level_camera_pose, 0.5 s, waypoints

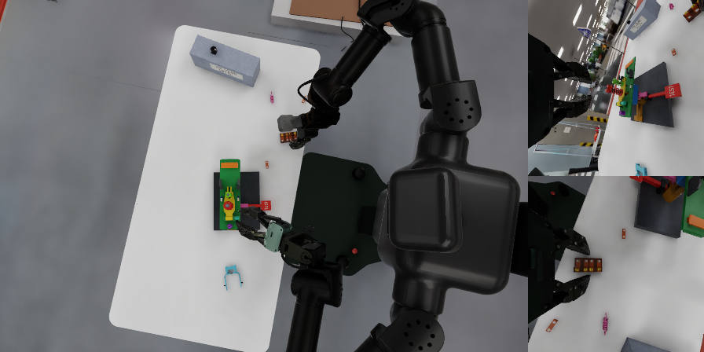R 109 1182 279, -34 94 -4, -13 0 99, 52. L -68 956 -23, -81 46 36, -24 30 -92, 30. Camera 1193, 1 99 11, 100 -1 0
R527796320466594496487500599052 L483739244419546536476530408030

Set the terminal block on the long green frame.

R527795319465594496487500599000
